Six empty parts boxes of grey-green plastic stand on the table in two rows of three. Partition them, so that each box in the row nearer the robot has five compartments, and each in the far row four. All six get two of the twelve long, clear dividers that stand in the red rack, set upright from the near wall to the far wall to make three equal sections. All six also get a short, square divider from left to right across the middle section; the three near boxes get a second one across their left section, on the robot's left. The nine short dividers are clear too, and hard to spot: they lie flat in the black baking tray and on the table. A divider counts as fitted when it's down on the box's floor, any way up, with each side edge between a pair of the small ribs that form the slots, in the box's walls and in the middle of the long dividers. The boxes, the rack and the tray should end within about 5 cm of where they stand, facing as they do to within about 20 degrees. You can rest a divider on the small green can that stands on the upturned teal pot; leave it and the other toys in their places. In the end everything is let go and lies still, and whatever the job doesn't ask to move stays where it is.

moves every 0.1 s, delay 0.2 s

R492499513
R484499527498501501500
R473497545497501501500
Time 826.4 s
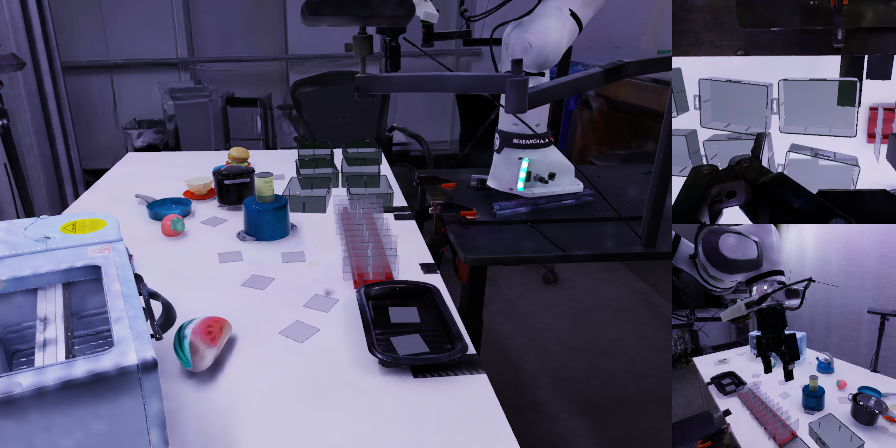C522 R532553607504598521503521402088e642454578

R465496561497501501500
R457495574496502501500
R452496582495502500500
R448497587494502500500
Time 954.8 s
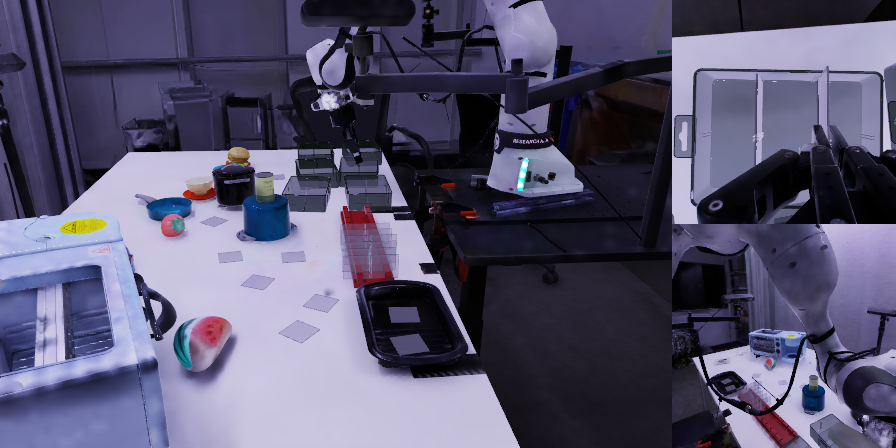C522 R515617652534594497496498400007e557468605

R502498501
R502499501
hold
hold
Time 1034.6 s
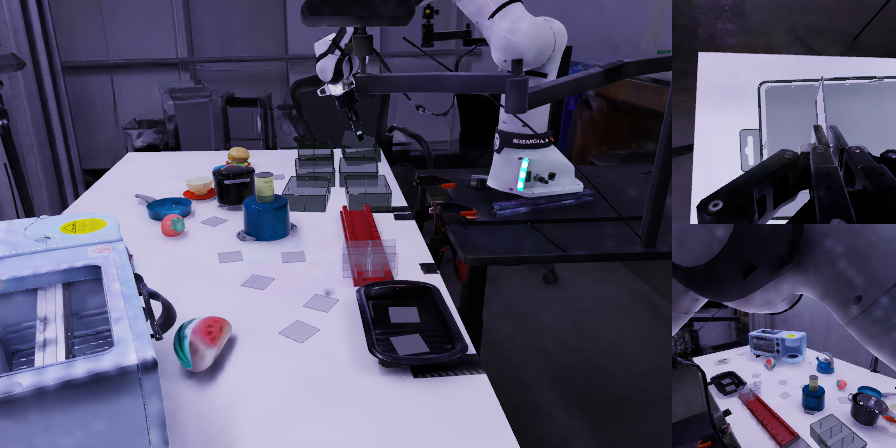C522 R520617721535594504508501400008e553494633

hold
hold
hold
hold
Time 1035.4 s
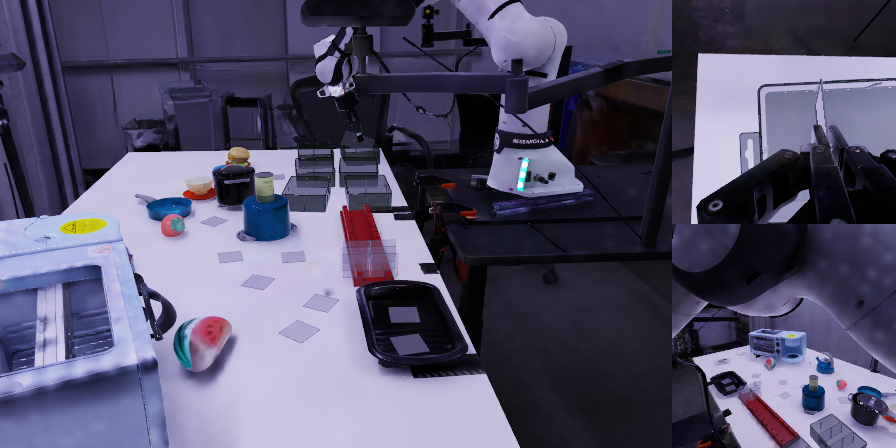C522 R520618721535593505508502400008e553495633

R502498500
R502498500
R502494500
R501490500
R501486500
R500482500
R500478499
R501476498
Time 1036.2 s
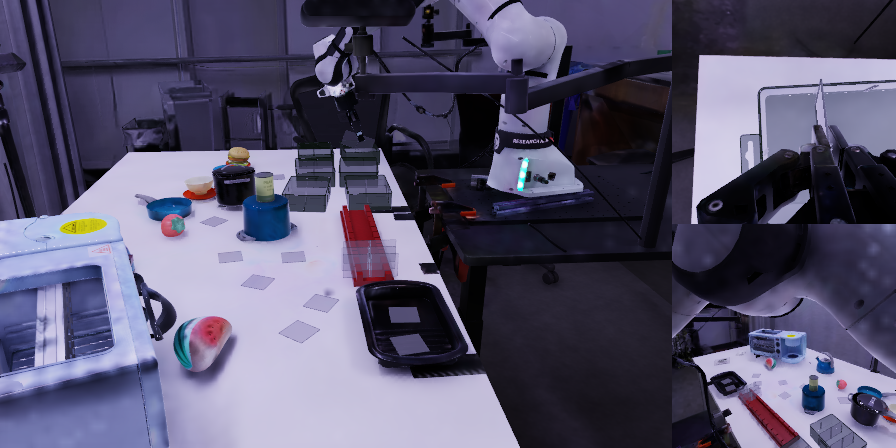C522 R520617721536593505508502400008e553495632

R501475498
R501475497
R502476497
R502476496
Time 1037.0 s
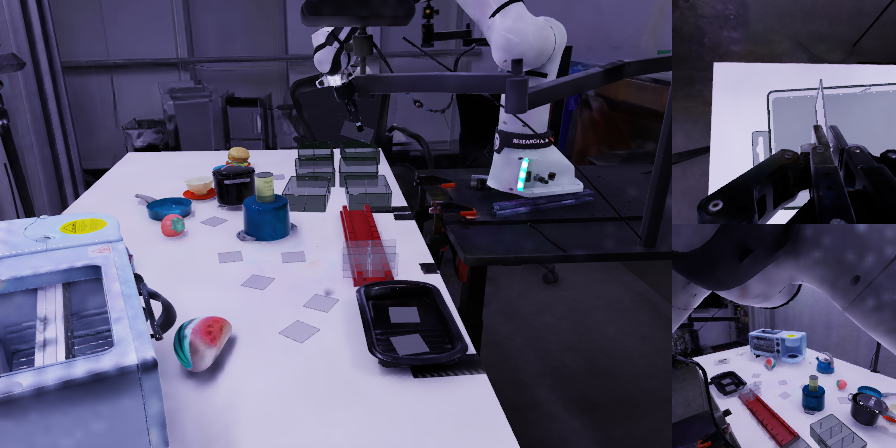C522 R519609722536593505507503400008e554491631

R503491495
R503491495
R503492495
R503493496
R502496496
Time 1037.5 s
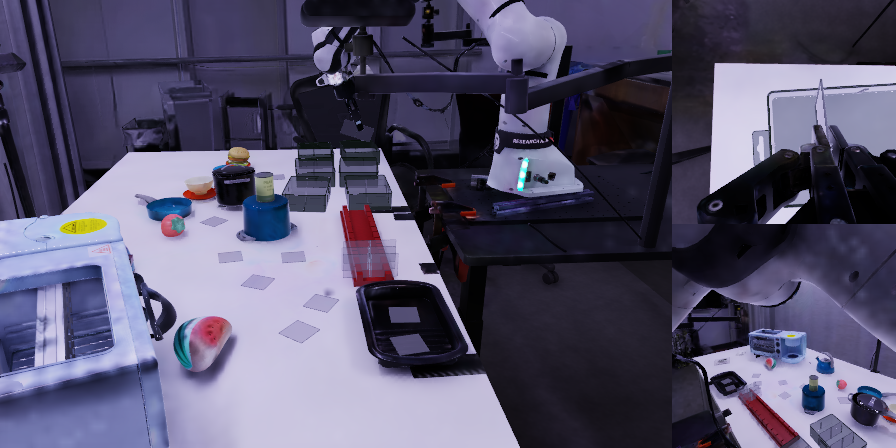C522 R519608722536593505507503400008e554490631

R501499498
hold
R499502500
R499502501
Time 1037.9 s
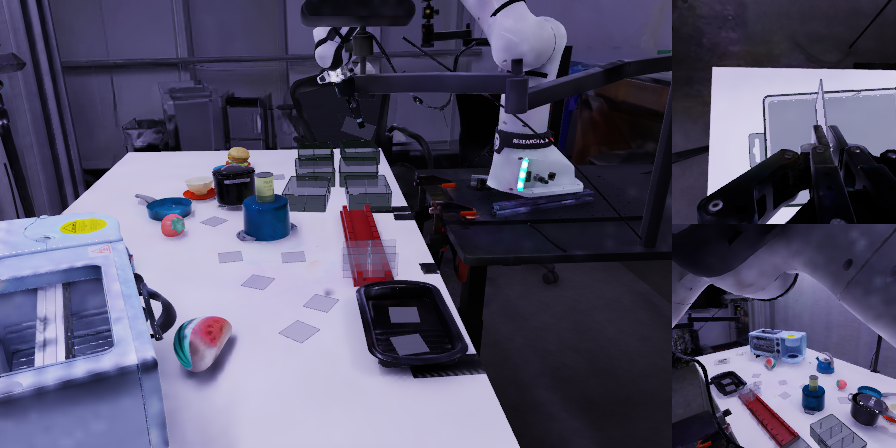C522 R520606721536593505507502400008e555488630

R498502502
R498501502
R498501502
R498501502
R498501502
R498501502
R498501502
R498501502
R498501502
R499501502
R499501501
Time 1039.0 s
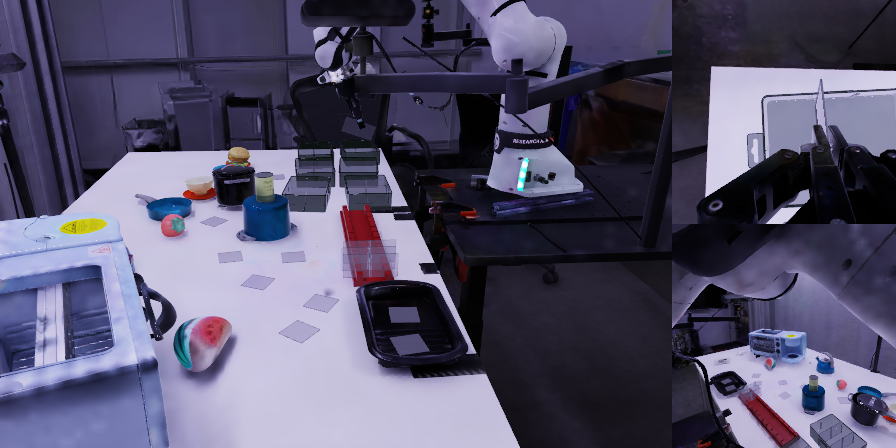C522 R520606721536593505508502400008e555488630

R499501501
R496503501501500496493
R494505500501500492493
R491507499502500489493
R490508499502501486493
R490509500503501485493
R491508502503502485493
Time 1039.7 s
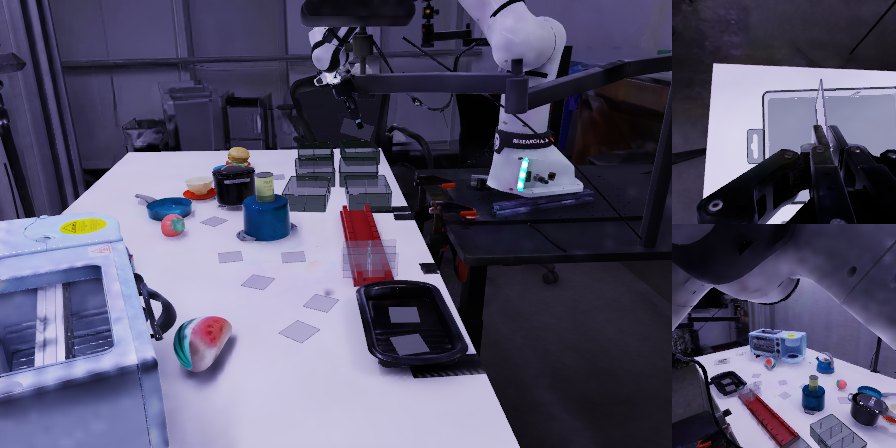C522 R518607720540591506510502401008e553491630

R494506504503502488493
R498506506503502492493
R501506506503502494493
R503507505502503496493
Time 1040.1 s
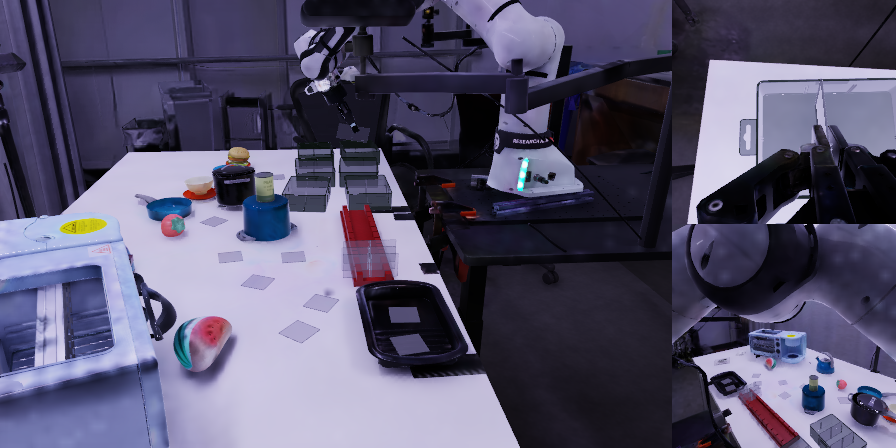C522 R515609719549587507511501401008e549498630

R504507503502503496493
R503505502502503497493
R503503502502503497493
R503500502502503497493
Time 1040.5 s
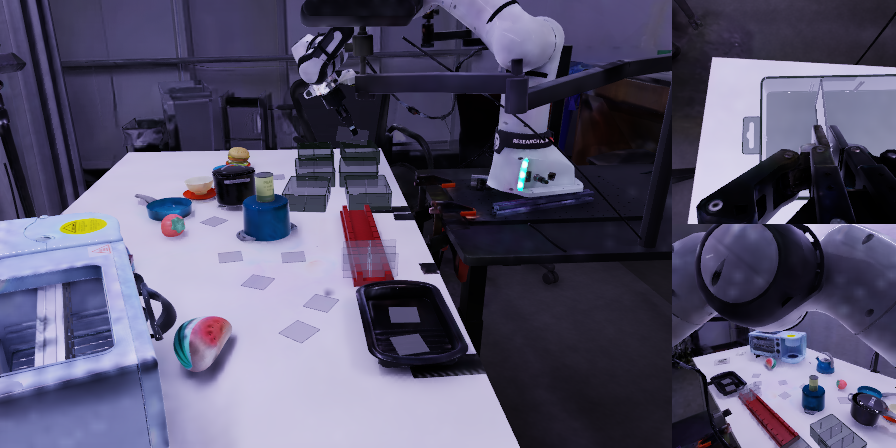C522 R515612720551586508512502401008e548501631

R503499502502503497493
R503499502501503497493
R503499502501503497493
R502500501501502498493
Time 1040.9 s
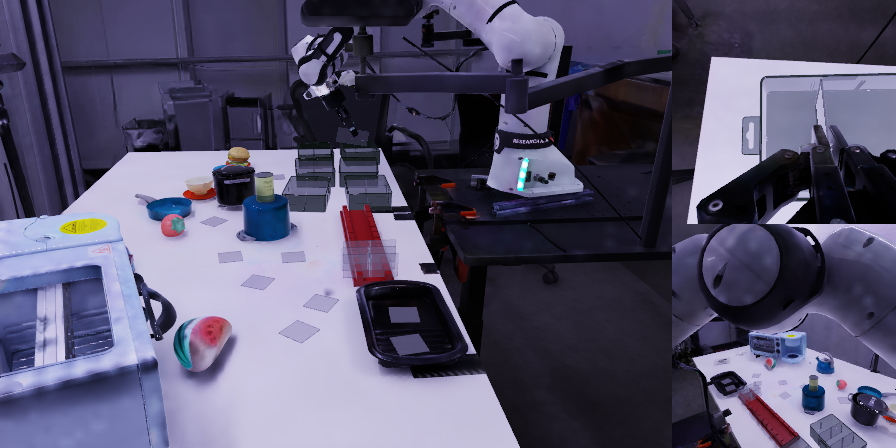C522 R515612720551586508511502401008e547502631

hold
hold
hold
hold
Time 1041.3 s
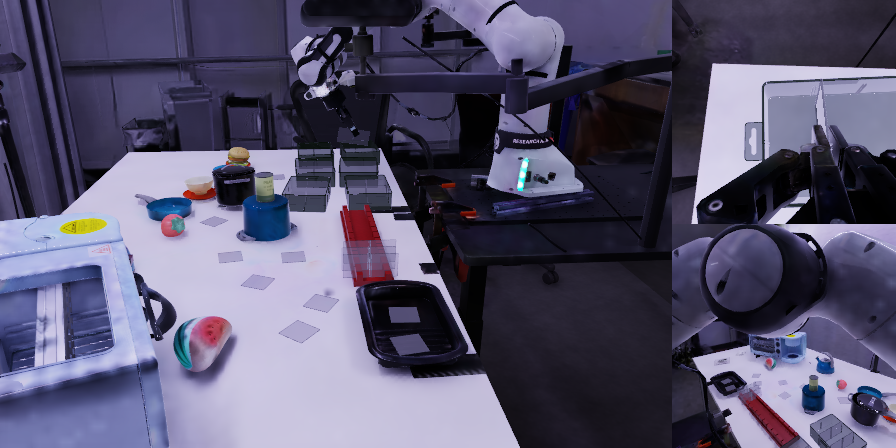C522 R516612721553585507509503400008e547503631

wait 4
R503500499
R506500500
R509500500500499500493
R511501499
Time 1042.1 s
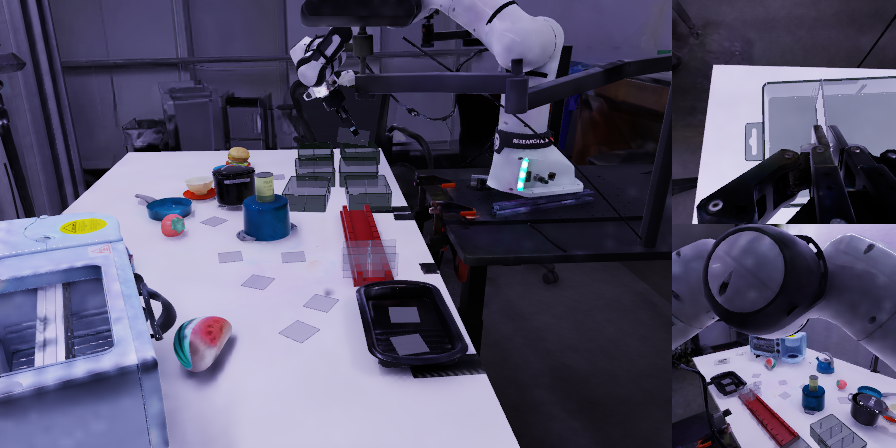C522 R516612721553584508509503400008e547504631

R512501499
R512501499499498500493
R512500500
R509500500
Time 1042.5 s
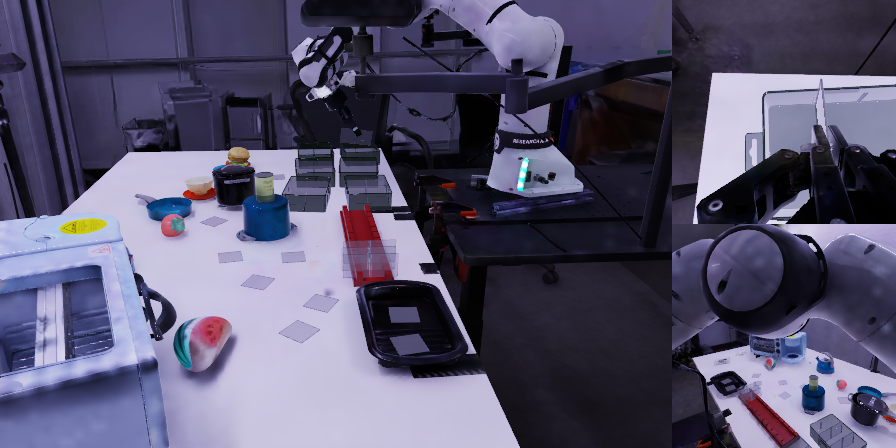C522 R518613721555583507508503400008e547504631

R506500500500498499493
R504499499500497498493
R503500499501497497493
R502501499501498495493
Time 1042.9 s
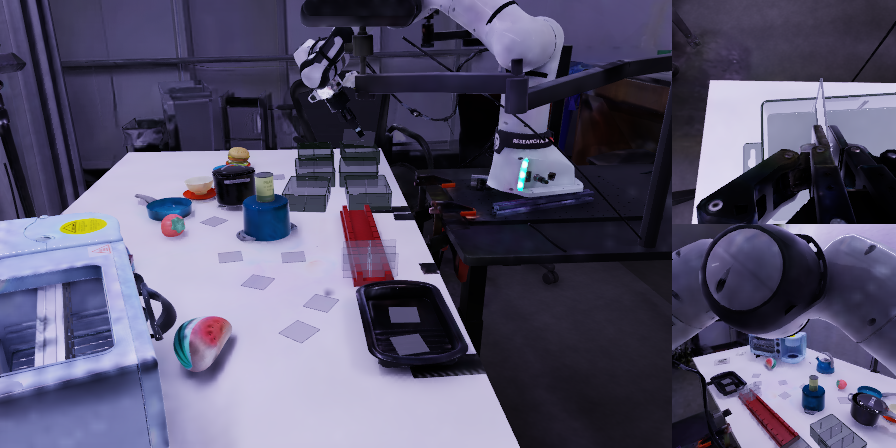C522 R520613721556583507508503400008e547504631

R501502499501498493493
R500503502501498491493
R497504504502499491493
R496506505503499490493
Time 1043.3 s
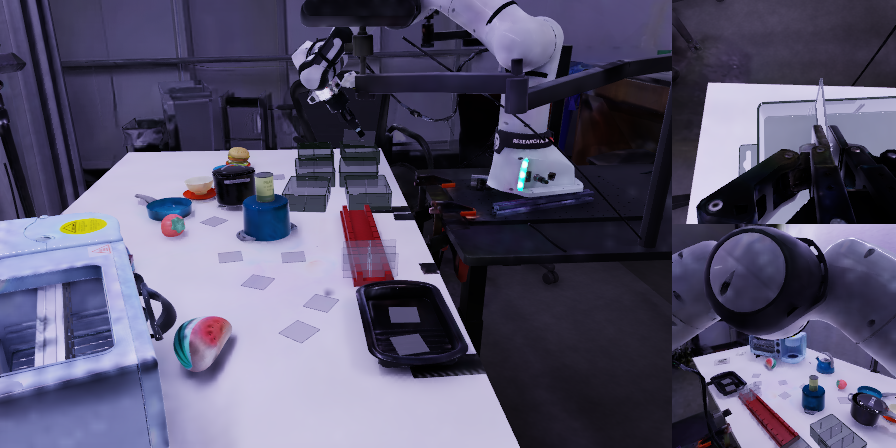C522 R520613720559581507509502400008e546505631

R496507506503499492493
R496507507502499494493
R497505507502499496493
R499503508502499498493
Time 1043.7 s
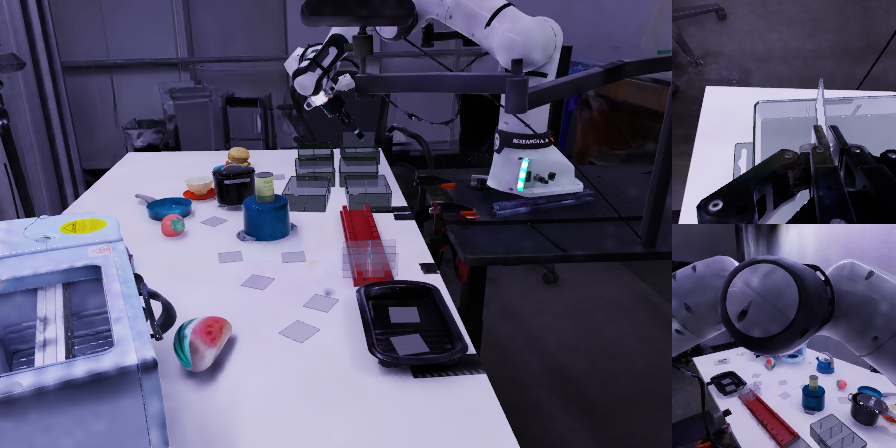C522 R520614719565576508509502400008e544511631

R500501507
R500499506
R500499505
R501499504
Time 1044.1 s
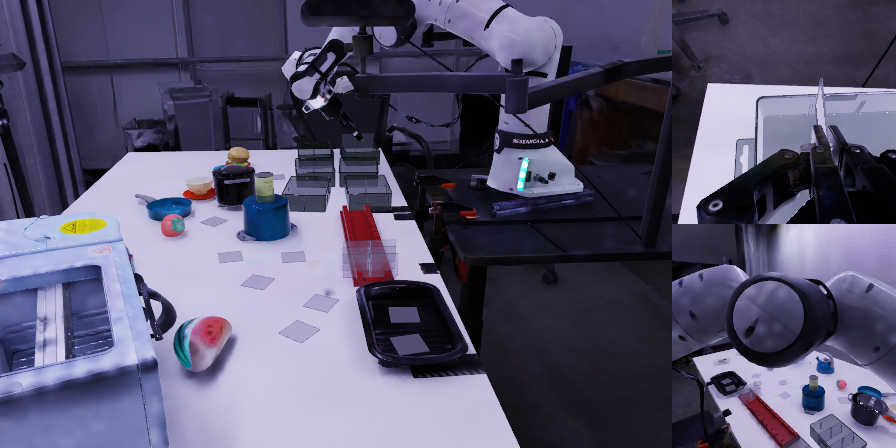C522 R519615720566575508510503401008e544515631

R501500503
R501501502
R501501502
R500501501
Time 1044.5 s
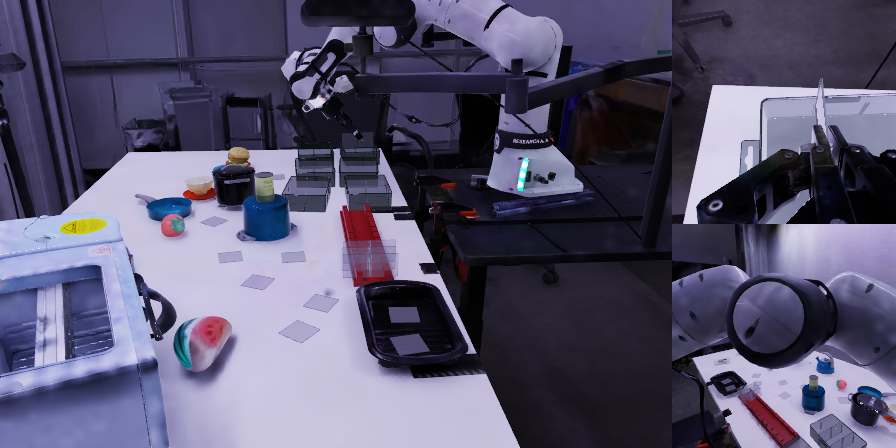C522 R519615721567574510510504401008e544515631

hold
hold
R500503500
R499506500
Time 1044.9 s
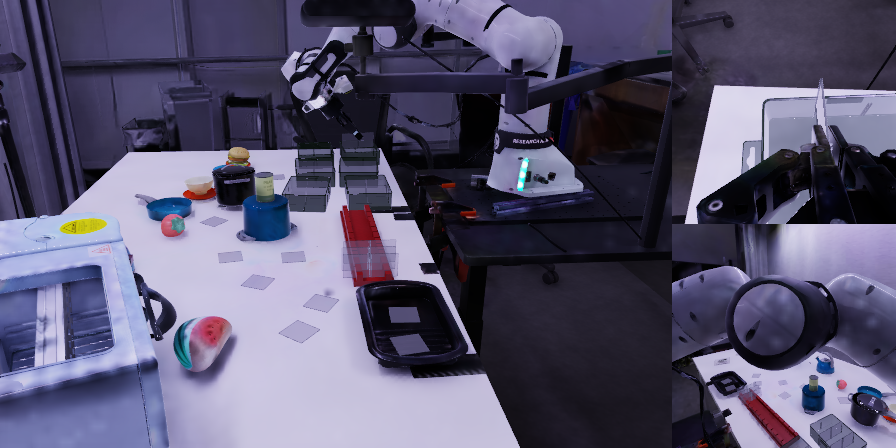C522 R519615721567574510511504401008e544516631

R498509500
R498508499
R498506497
R498505497
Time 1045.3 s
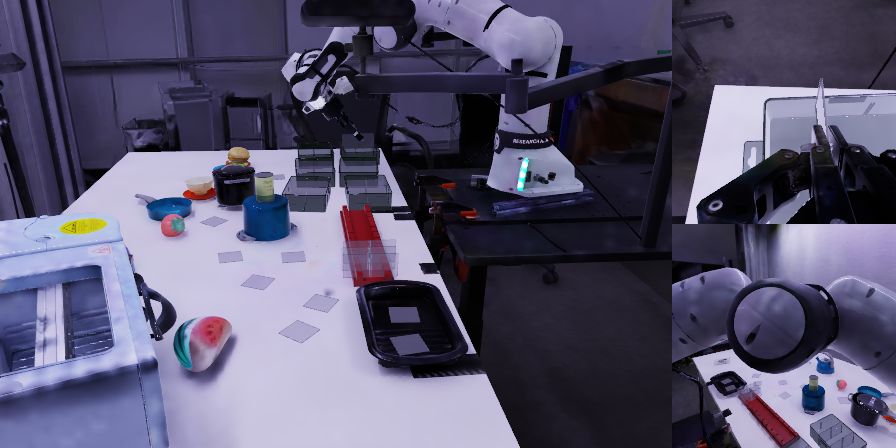C522 R519616722567574510511504401008e544516631

R498505497
R498505497
R498505497
R498505497
R498505497
R498505497
R498505497
R498502497
R499499498
R499496498
R499493498
R499494498
R499496498
R499496498
R499496498
R499496498
R499496498
R499496498
R499496498
R500496499
R502496500
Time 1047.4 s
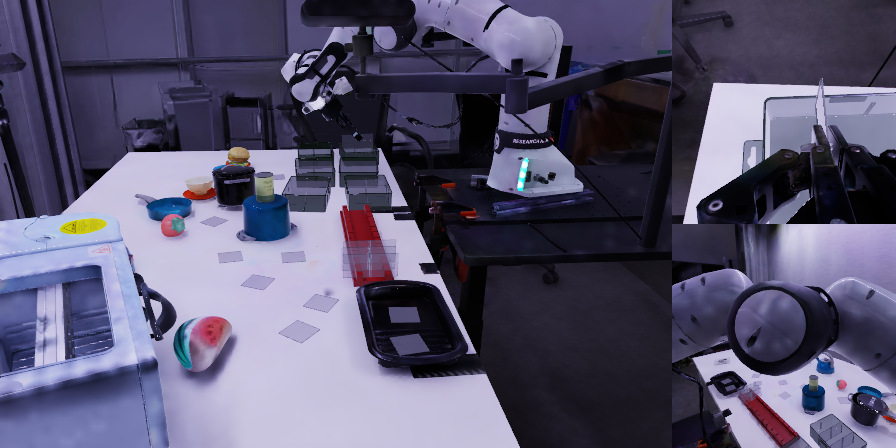C522 R518616721567574510511504401008e544517632

R503496500
R503496500
R503497500
R502498500
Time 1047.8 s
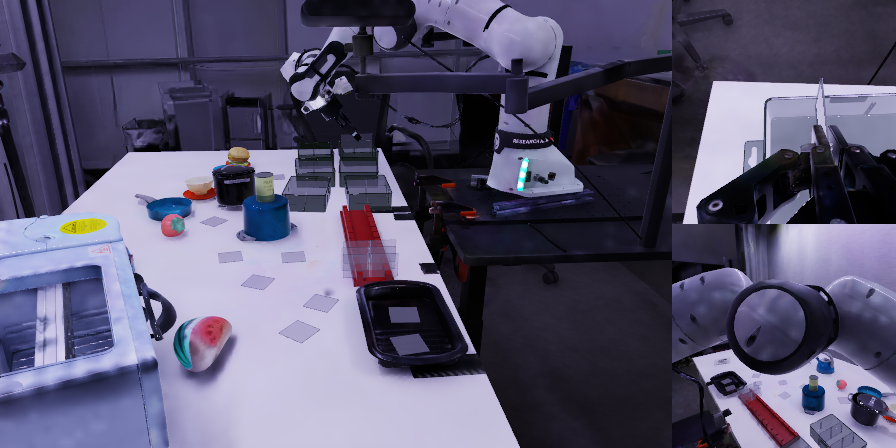C522 R518616721566574510510504401008e544516632

hold
hold
hold
hold
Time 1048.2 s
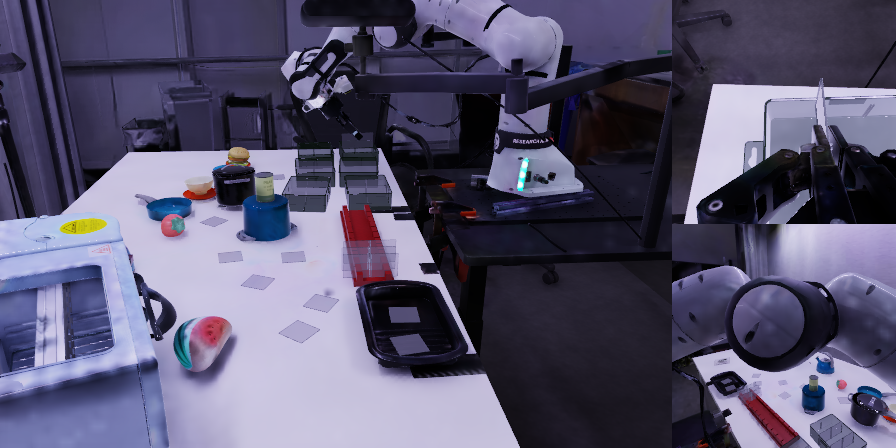C522 R519615721566574509510504401008e544516632

hold
hold
R499501500500500500493
R498501499500501501493
R498501499
R498501499
R498501499
R498501499
R498501499
R498501499
R498501499
R498501499
R498501499
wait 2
R499500500499501501493
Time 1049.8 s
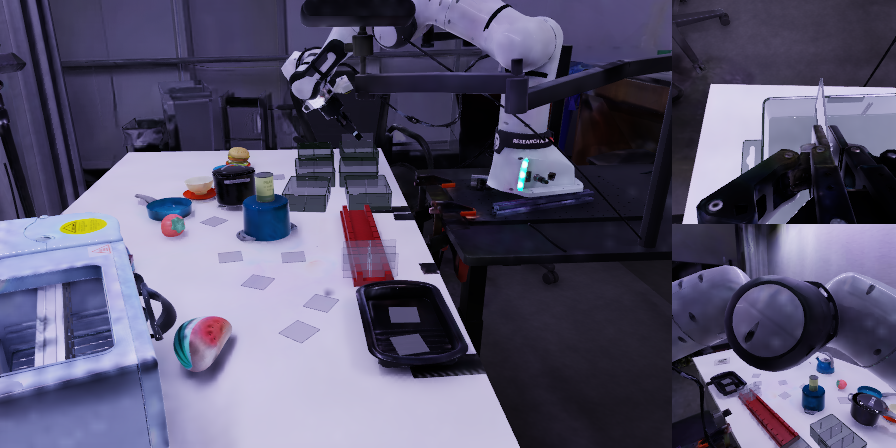C522 R519615721566575509509503400008e544515632

hold
hold
hold
hold
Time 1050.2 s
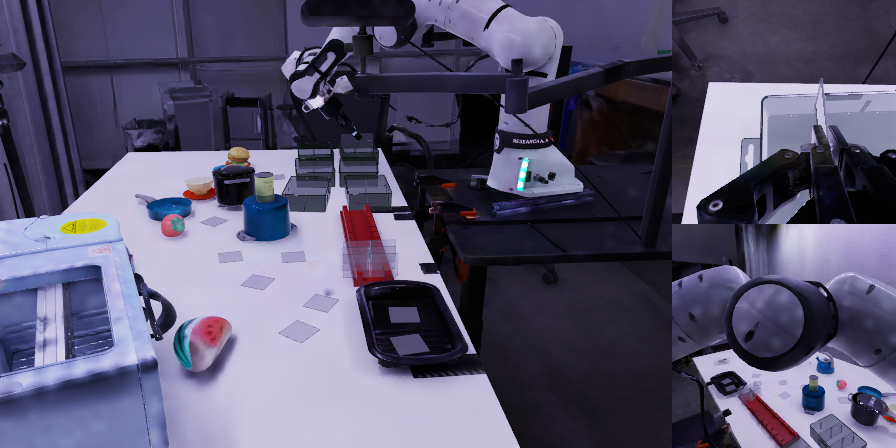C522 R518616720565575508508503400008e544515632

hold
hold
hold
R501503499
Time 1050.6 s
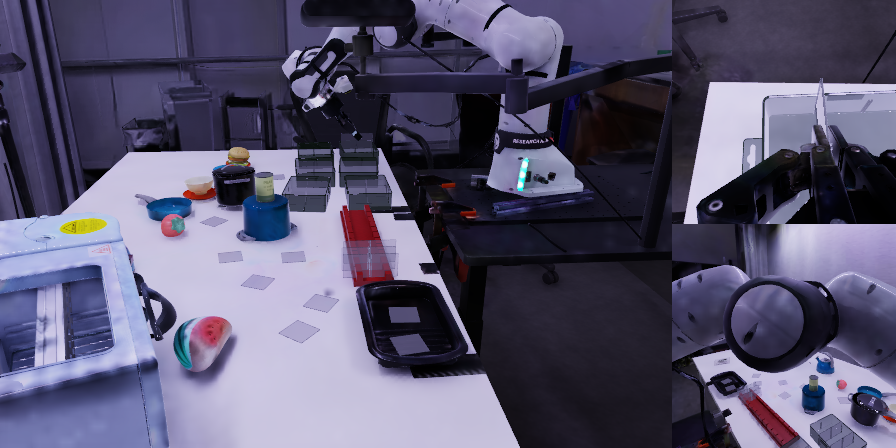C522 R518615721565576508508503400008e544515632

R501506499
R501508500
R501508499
R502507499
R502506499
R502505500
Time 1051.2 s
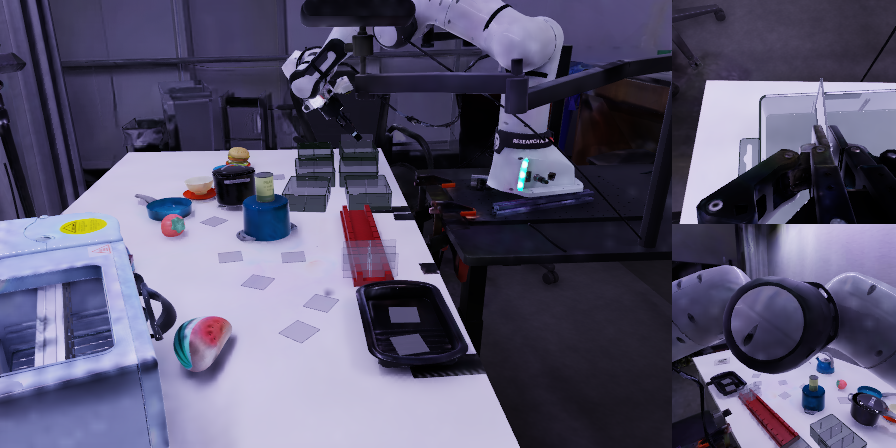C522 R518616720565576507508502400008e544516632

R502505500
R502505500
R502505500
R501504500
R501503501
R500502501
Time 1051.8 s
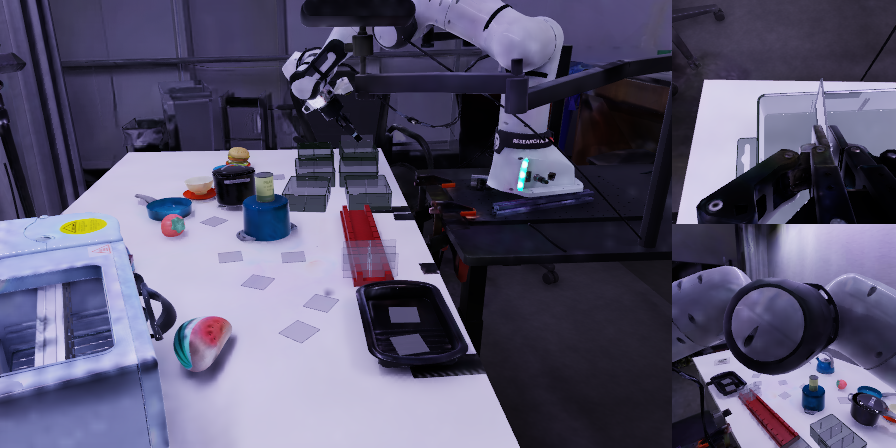C522 R518617720565576507508502400008e544516632

hold
R499500502
R499499502
R499499502
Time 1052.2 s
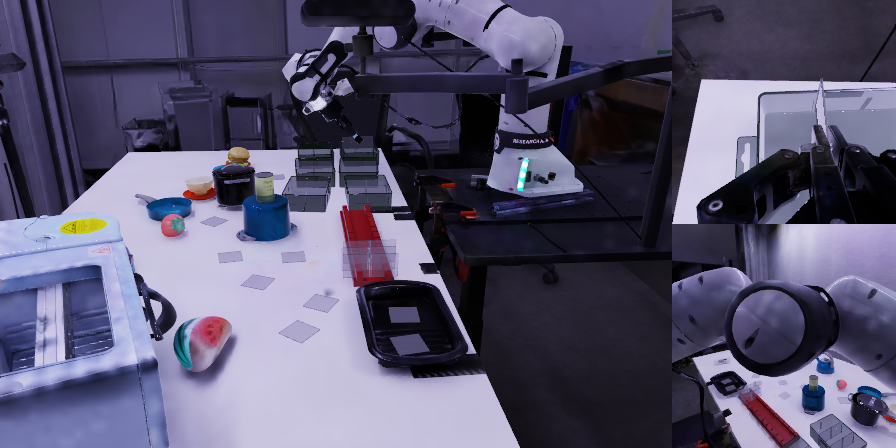C522 R519618720565575507508502400008e544517632

R499499502
R499499502
R499499502
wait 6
R500503501
R499506501
R498509501501500500493
R498510501
R498511501
R498511500
R498511500
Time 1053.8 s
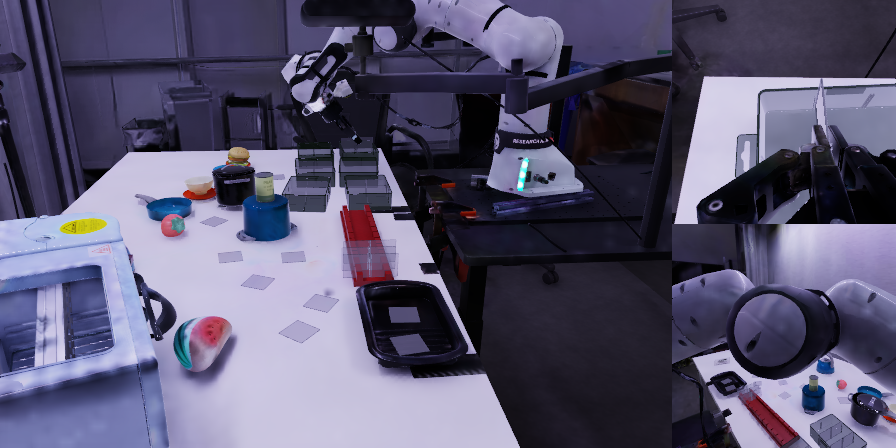C522 R518619720565575508508503400007e544518632

R498512500
R499512500
R499512500
R500509500
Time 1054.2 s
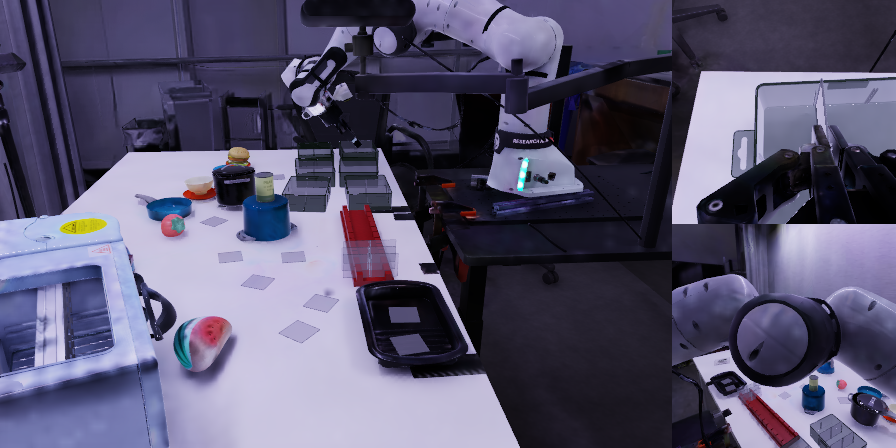C522 R518622720566575508508504400007e544520632

R499506500
R499503500
R500503500
R500503500
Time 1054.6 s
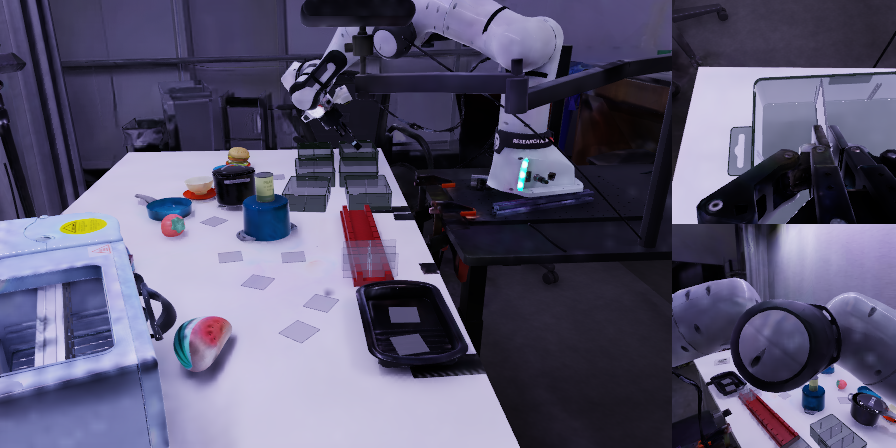C522 R518624720566575509509504400007e544522632

R500503500
R500503500
R500503500
R500503499
R500503499
R500503499
R500503499
R500503498
R500503498
R500503498
R500503498499500500515
R500503498499500500515
R500503498499500500515
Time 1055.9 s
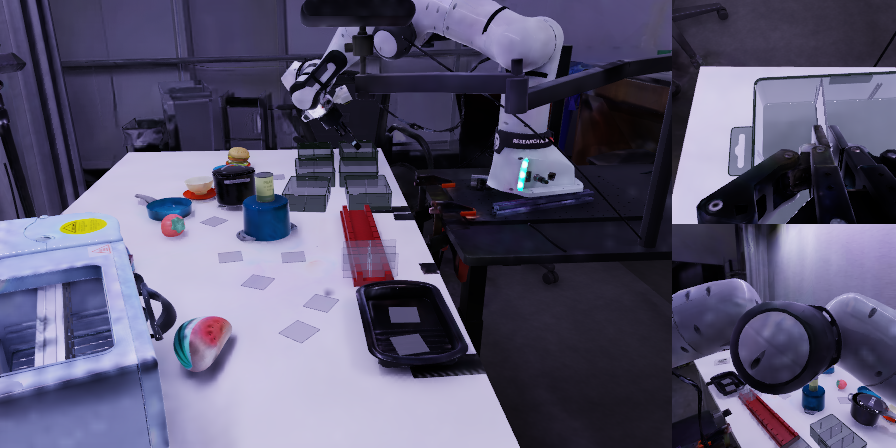C522 R518624720566575509508504400008e544522633

R500500499500500500506
R499496500
R498494500
R498494500
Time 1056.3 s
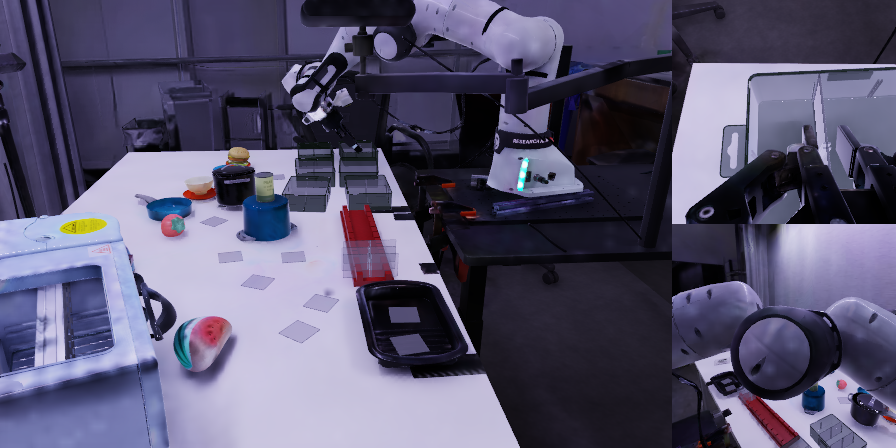C522 R518626720566575508508503400022e544523633

R500495499
R501496499
R502497498
R502497498
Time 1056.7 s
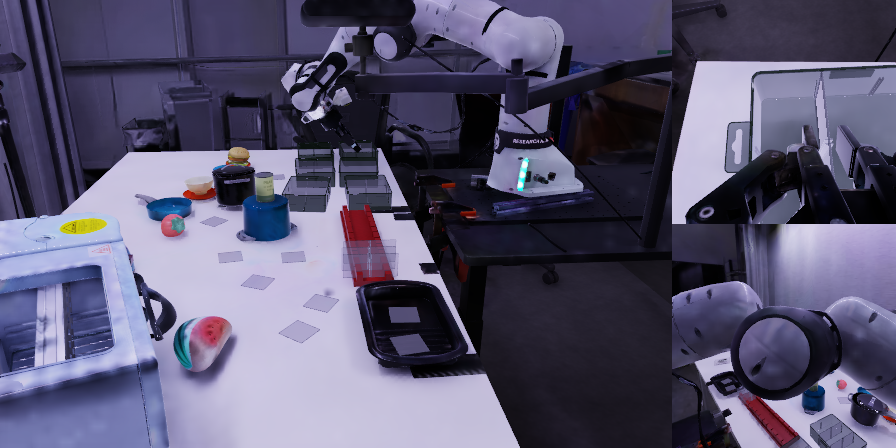C522 R517625720565575508508504400022e544523633

R502490498
R502484498
R503475498
R503468497
R505466483
R506466468498499499500
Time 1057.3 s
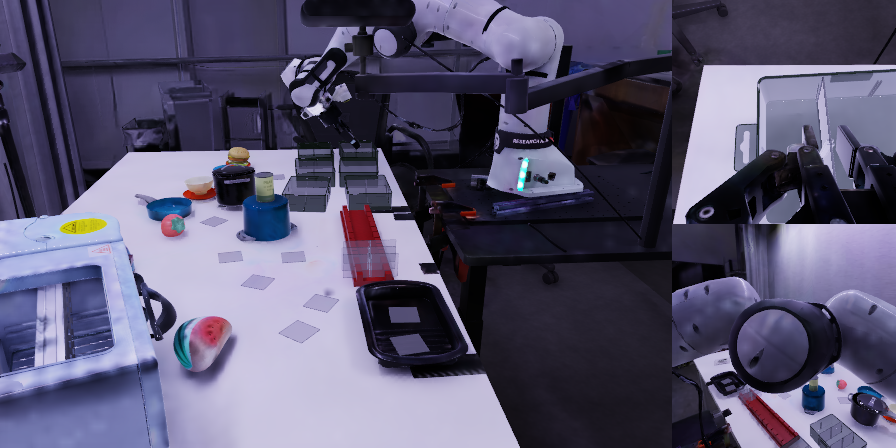C522 R516621721564576509508505400022e544520632

R506475446
R506484430499499500500
R507492415
R510495406500499501500
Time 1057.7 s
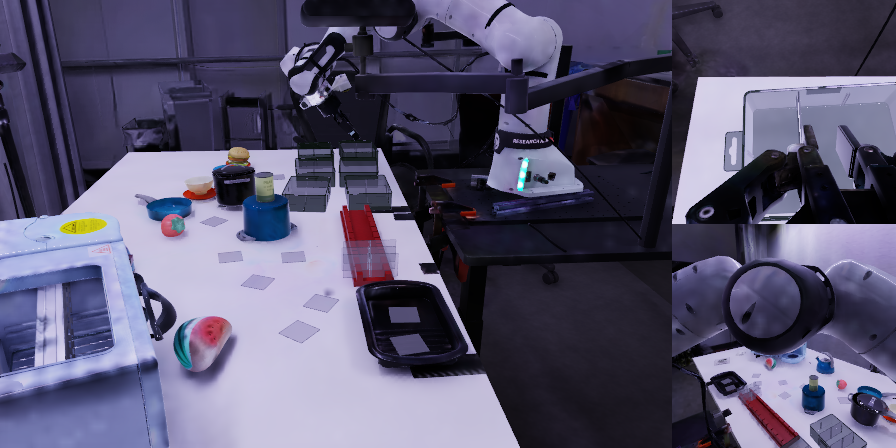C522 R515613714563577507507503400022e543509628

R513495401500498502500
R515494400500498503500
R516493401500499504500
R516492404500499505500
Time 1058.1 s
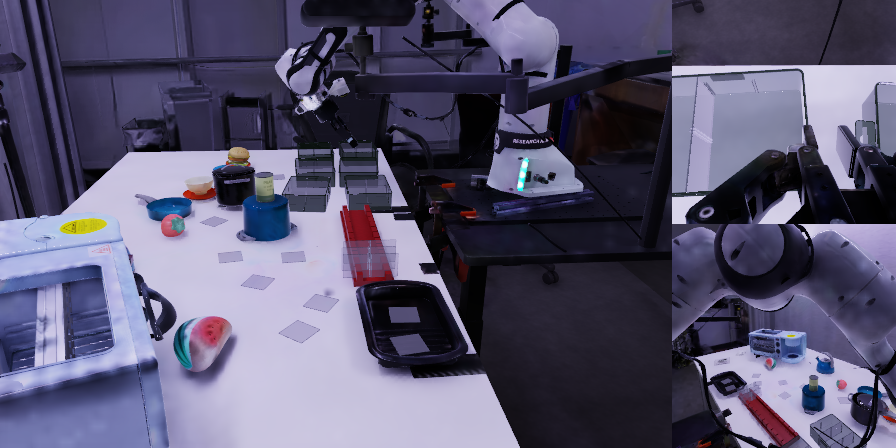C522 R513614687562578506506503400022e543493616

R515492406500499505500
R514493407500500506500
R513494407500500506500
R512494407500501506500
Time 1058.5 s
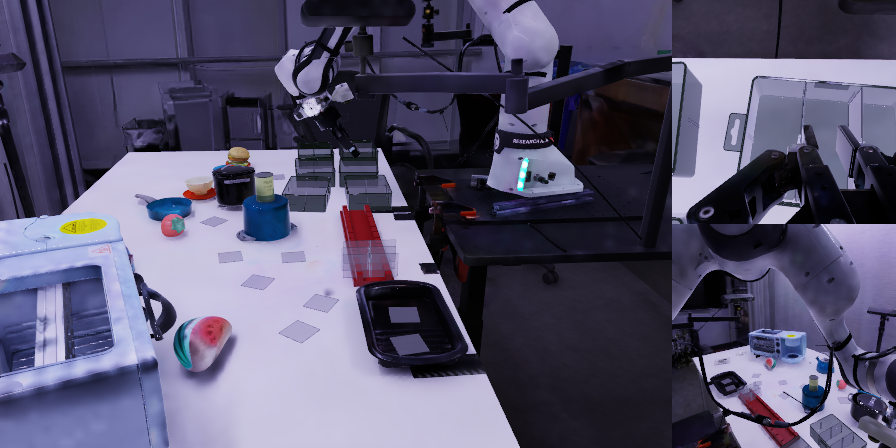C522 R513613658559580506507502400022e547479605

R511495407499501506500
R510495408499502507500
R509496410499502507500
R508496411500502507500
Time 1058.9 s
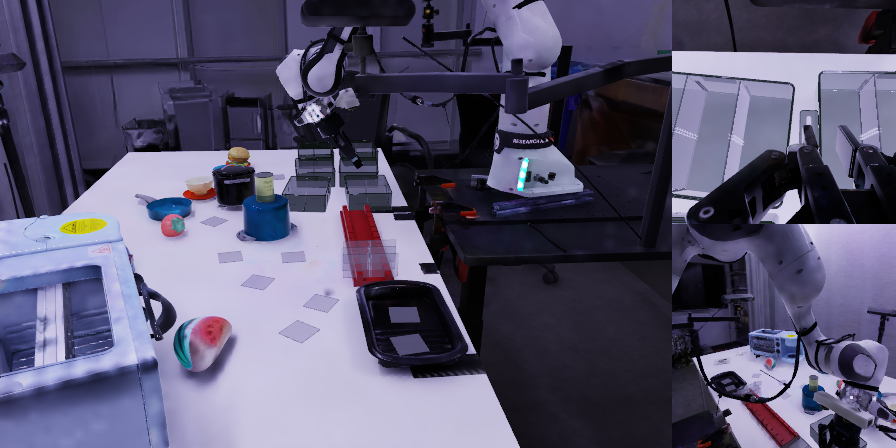C522 R514613629555583506508502400022e552469595

R507496412500502506500
R506496412500502506500
R505497412499502506500
R505497413499501506500
